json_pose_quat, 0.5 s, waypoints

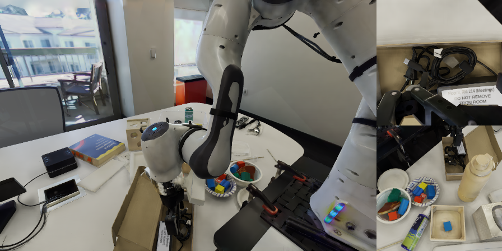R 324 299 86, -10 -15 -98, -69 73 -4, 87. Camera 22 541 631, 67 -59 -46, -65 -76 2
{"arm": {"position": [0.324, 0.299, 0.086], "rotation": [0.077, 0.367, -0.926, 0.051], "gripper": 0.087}}

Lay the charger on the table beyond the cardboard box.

{"arm": {"position": [0.319, 0.290, 0.090], "rotation": [0.067, 0.315, -0.947, 0.023], "gripper": 0.088}}
